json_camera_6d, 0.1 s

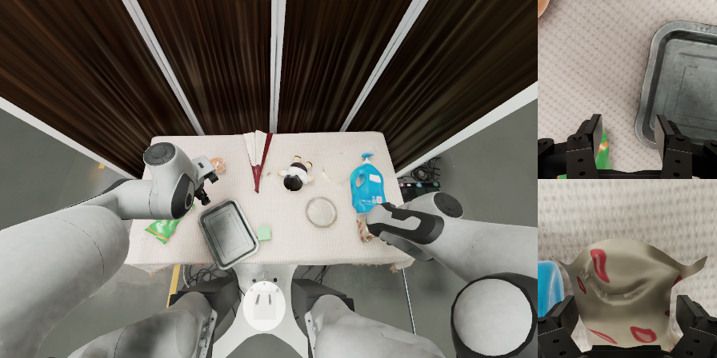R 446 192 786, 2 40 92, -5 92 -40, 76. L -250 61 753, -1 36 93, 63 73 -27, 43. Camera 861, 1 -38 -92
{"right": {"position": [0.446, 0.192, 0.786], "rotation": [0.999, 0.033, -0.040, -0.046, 0.917, -0.397], "gripper": 0.076}, "left": {"position": [-0.250, 0.061, 0.753], "rotation": [0.780, -0.578, 0.237, 0.625, 0.730, -0.275], "gripper": 0.043}}

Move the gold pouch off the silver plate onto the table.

{"right": {"position": [0.436, 0.178, 0.742], "rotation": [0.998, 0.060, -0.020, -0.063, 0.922, -0.381], "gripper": 0.076}, "left": {"position": [-0.214, 0.042, 0.770], "rotation": [0.845, -0.494, 0.206, 0.535, 0.783, -0.319], "gripper": 0.043}}
